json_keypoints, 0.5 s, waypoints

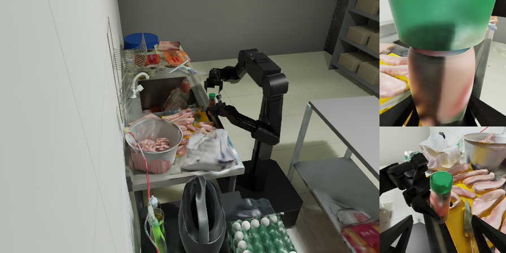R 265 -135 383, 32 88 -34, 94 -34 -1, 81. L 291 -68 301, 49 -83 -25, -86 -51 1, 48. Camera 767 1511 1325, -17 -79 -59, -98 20 0
{"right": {"points": [227.0, -241.3, 424.0, 217.8, -117.9, 383.6, 312.6, -152.3, 382.8]}, "left": {"points": [232.1, 31.8, 330.5, 261.6, -85.8, 300.9, 320.5, -50.9, 300.2]}}

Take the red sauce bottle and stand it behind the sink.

{"right": {"points": [228.0, -241.7, 426.3, 218.8, -118.5, 385.6, 313.0, -152.2, 385.4]}, "left": {"points": [233.9, 32.4, 333.7, 267.8, -82.9, 305.6, 317.6, -53.8, 305.4]}}
